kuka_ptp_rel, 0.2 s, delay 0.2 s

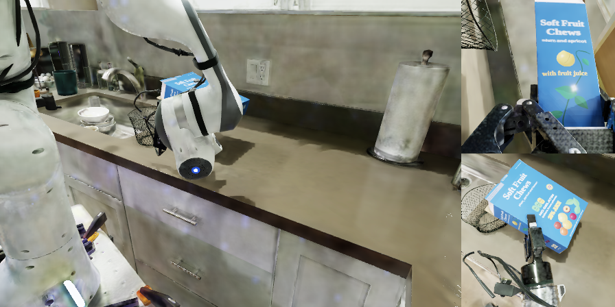R joints -2 4 -4 -159 122 91 -63, 480 179 182, 60 79 12, 9 -22 97, 57. Camera -23 -504 431, 62 64 -45, 72 -69 2

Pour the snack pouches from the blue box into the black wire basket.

PTP_REL {A1 -0.12, A2 0.03, A3 0.13, A4 0.04, A5 0.00, A6 -0.01, A7 -0.03}
GRIP(56.6)
